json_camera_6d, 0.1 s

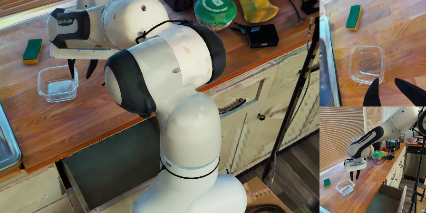R -249 -99 1257, -27 65 71, 93 -1 36, 38. Camera 1212, 0 -61 -79
{"arm": {"position": [-0.249, -0.099, 1.257], "rotation": [-0.241, -0.757, 0.608, 0.933, -0.008, 0.360], "gripper": 0.038}}

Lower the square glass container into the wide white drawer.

{"arm": {"position": [-0.264, -0.110, 1.281], "rotation": [-0.197, -0.777, 0.598, 0.946, 0.009, 0.324], "gripper": 0.039}}
